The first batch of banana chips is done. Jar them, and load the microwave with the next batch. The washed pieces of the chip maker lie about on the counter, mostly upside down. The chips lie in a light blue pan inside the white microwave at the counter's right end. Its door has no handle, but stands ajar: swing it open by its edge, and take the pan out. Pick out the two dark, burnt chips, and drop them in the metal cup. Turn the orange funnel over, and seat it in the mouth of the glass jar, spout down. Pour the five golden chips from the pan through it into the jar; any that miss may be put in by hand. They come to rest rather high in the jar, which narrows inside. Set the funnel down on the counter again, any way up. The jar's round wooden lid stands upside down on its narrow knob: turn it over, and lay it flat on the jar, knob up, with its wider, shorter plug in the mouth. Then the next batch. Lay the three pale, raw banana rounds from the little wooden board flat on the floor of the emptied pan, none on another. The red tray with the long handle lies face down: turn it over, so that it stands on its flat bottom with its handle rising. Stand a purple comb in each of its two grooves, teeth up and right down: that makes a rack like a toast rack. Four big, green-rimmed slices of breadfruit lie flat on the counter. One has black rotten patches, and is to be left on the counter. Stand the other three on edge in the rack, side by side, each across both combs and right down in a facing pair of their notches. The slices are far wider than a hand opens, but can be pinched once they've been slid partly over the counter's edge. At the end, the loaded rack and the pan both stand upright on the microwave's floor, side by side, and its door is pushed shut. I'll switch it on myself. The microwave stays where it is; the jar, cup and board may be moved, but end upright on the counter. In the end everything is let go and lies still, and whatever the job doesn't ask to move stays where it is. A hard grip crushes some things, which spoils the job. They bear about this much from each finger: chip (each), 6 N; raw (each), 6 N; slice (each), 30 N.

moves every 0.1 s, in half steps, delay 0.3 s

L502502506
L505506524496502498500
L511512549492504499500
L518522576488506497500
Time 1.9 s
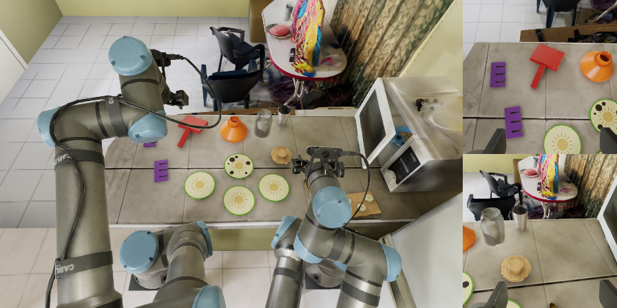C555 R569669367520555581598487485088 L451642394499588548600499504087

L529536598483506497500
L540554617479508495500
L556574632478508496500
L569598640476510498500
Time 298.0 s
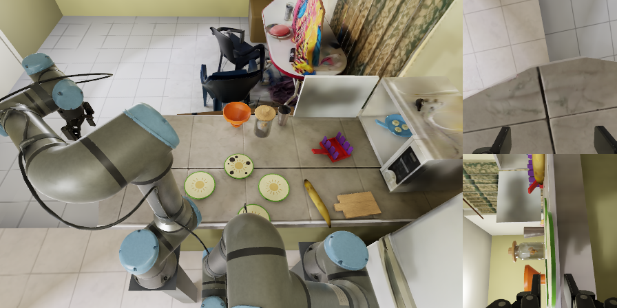C555 R518748326541500591500600500026 L364692405500600500516500599079

R505500511
R504500512
R503498510
R503498508
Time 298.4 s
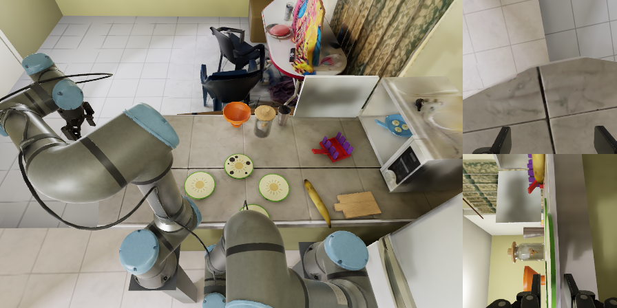C555 R519749329541500591500600500026 L364692405500600500516500599079

R504498505
R504500505
R502500506
R502500506
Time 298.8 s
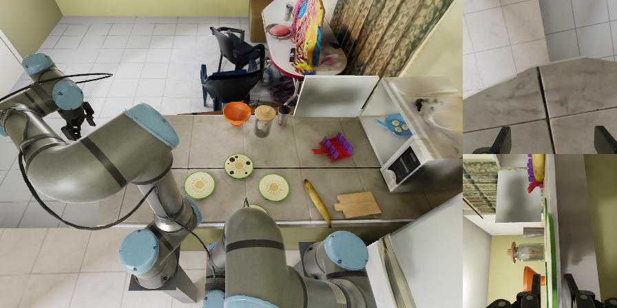C555 R520749330541500591500600500026 L364692405500600500516500599079

R502500506
R502500506
R502500506
R502498506
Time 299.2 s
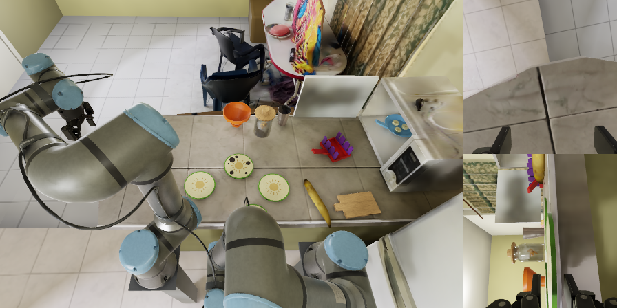C555 R520749331541500591500600500026 L364692405500600500516500599079

R504498505
R504498505
R504500505
R502500506
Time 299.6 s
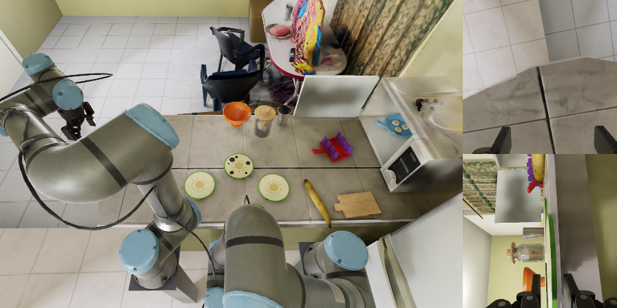C555 R520749332541500591500600500026 L364692405500600500516500599079

R501500504
hold
hold
hold
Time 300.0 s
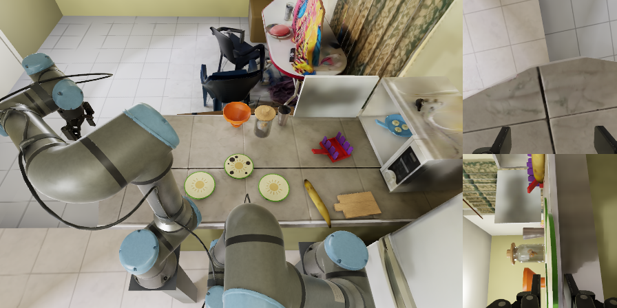C555 R521749333541500591500600500026 L364692405500600500516500599079

hold
R501488502491500504484
R501478502480500510484
R501470502471500511484
R501472504471500511500
R502470506471500511500
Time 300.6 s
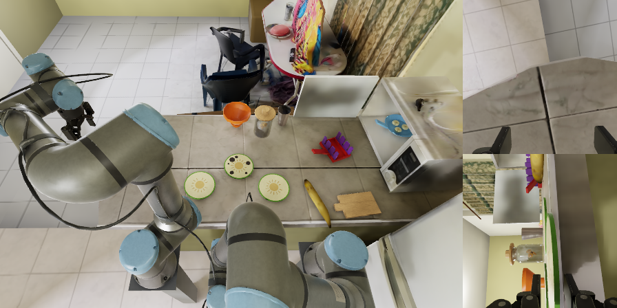C555 R521748333541504591498600497019 L364692405500600500516500599079

R502472506474500511500
R503472508474502511500
R504474509474502511500
R504474509472502513500
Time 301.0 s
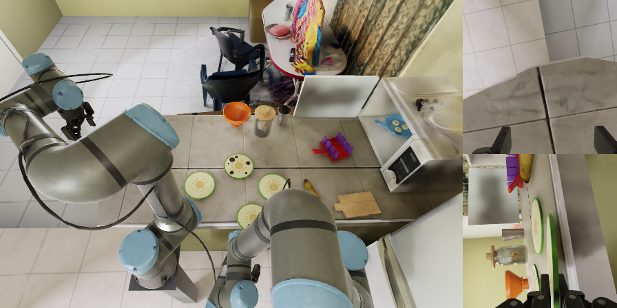C555 R521742334540523589490597479010 L364692405500600500516500599079

R503476510472504513500
R502476513472506513500
R501476514474506511500
R502476516474508511500
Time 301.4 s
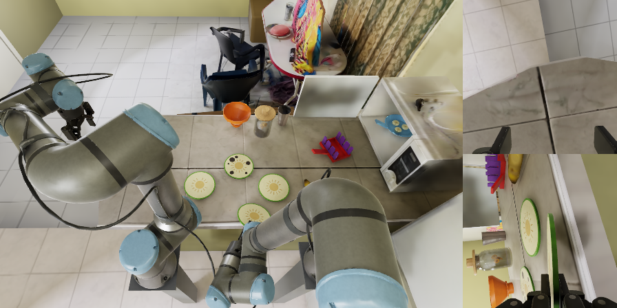C555 R522737336538541583482591463010 L364692405500600500516500599079

R500478517475510513500
R500480517475512513500
R498482518476514515500
R498482521476518515500
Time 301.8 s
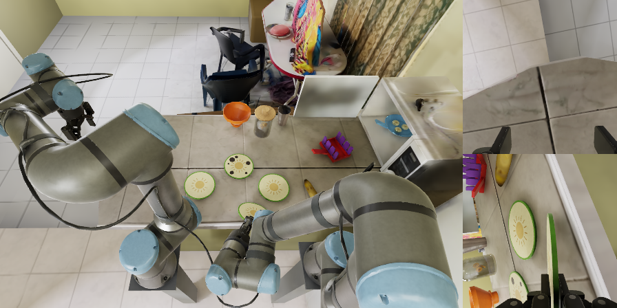C555 R522733339538557573473582449010 L364692405500600500516500599079

R498484521479516512500
R498484521481520511500
R498486521481522514500
R497488520485522513500
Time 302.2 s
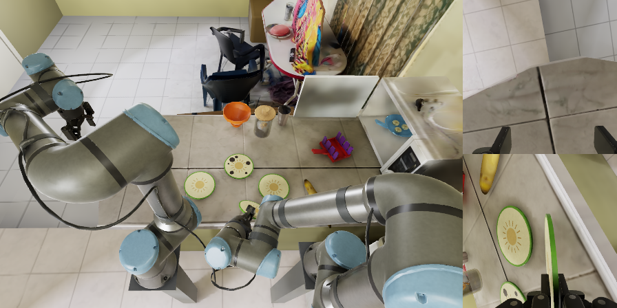C555 R522729342538571559461570441010 L364692405500600500516500599079

R498490518485524513500
R499488523485528513500
R498490518488524511500
R500492517489524513500
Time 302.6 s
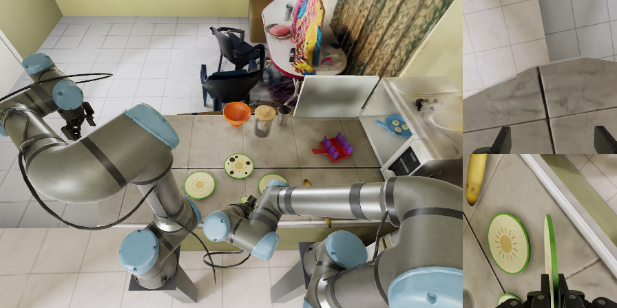C555 R522727346539580546448560440010 L364692405500600500516500599079

R501494519489530513500
R503490525487540517500
R503492525489540515500
R505492521490540517500
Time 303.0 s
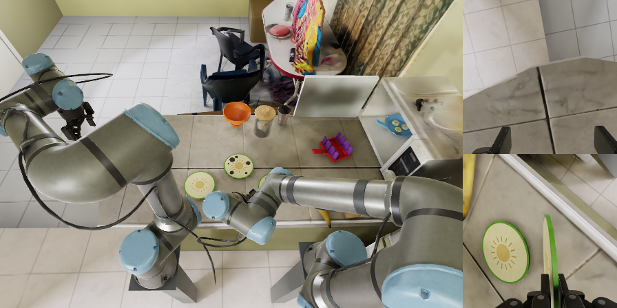C555 R522725349539586533434551445010 L364692405500600500516500599079

R507494520493542517500
R506494518494542516500
R507496520495542514500
R507496517495542514500
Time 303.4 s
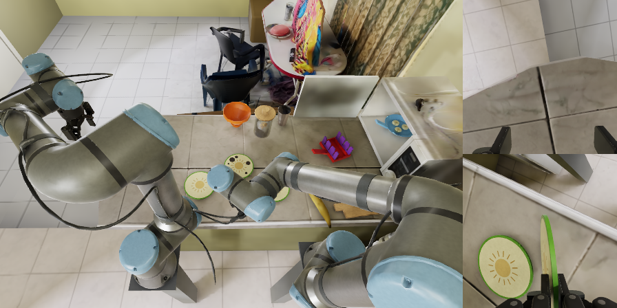C555 R523724354536592517417540461010 L364692405500600500516500599079

R511496515498544514500
R511496512501544514500
R511496512501544512500
R510498507499542513500
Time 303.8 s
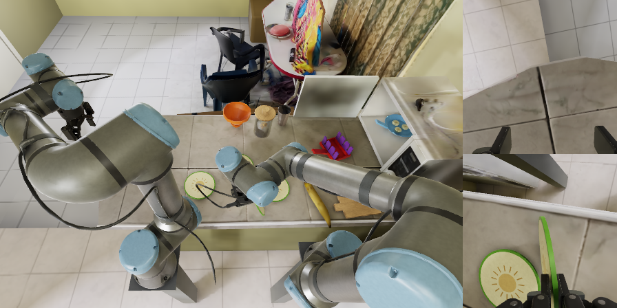C555 R524723357530595505406530485010 L364692405500600500516500599079

R510498507499542513500
R511498505501544512500
R512498503503544510500
R511500502503544508500
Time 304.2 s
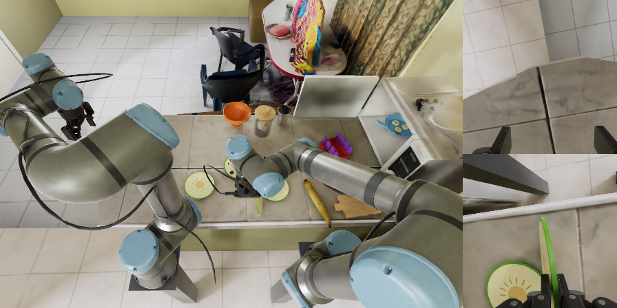C555 R526722359522597498403522512010 L364692405500600500516500599079

R510500503503540508500
R506500501502528506500
R507500500502524506500
R506500501504526505500
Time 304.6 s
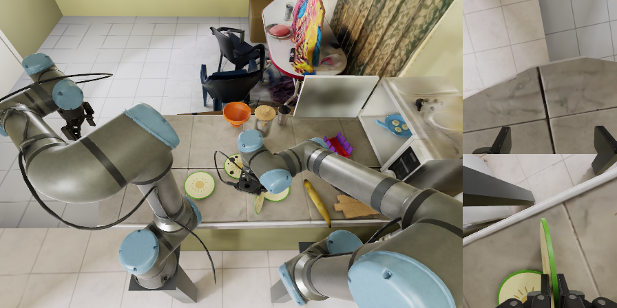C555 R528722360515599494409516538010 L364692405500600500516500599079

R506500501504530505500
R504500499504530505500
R505500496504530505500
R505500496504528505500
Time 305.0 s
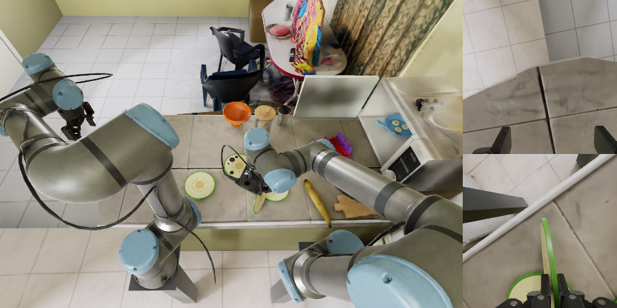C555 R529722360510599494417512554010 L364692405500600500516500599079

R503500498504528505500
R503500498504526505500
R503500498505528504500
R502500496504518502500
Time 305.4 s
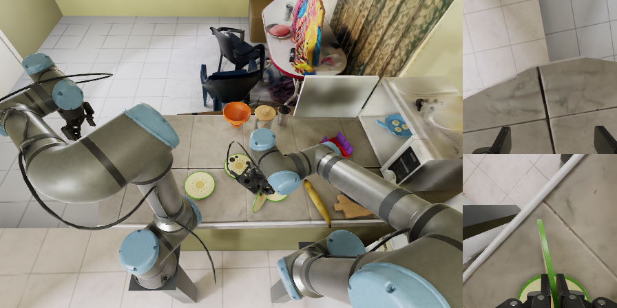C555 R530722360506600495428508569010 L364692405500600500516500599079

R503502498503520500500
R503502498502522503500
R503500498502528503500
R500500497502520503500
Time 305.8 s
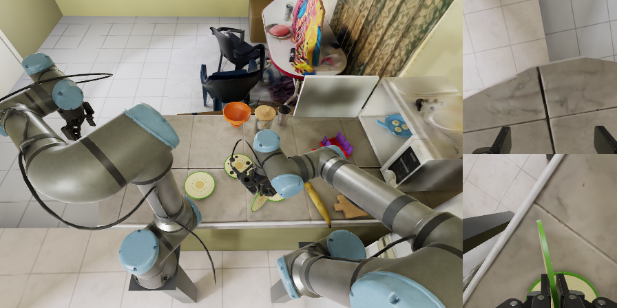C555 R531722359504600497439505579010 L364692405500600500516500599079

R502500496504520502500
R503502498504522502500
R505500496504528502500
R502500499501520502500
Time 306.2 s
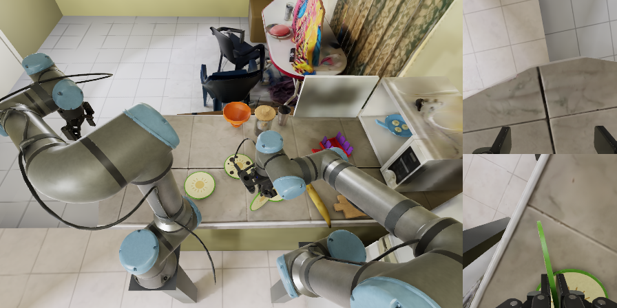C555 R532722359502600498451503587010 L364692405500600500516500599079

R500500497501508502500
hold
hold
hold
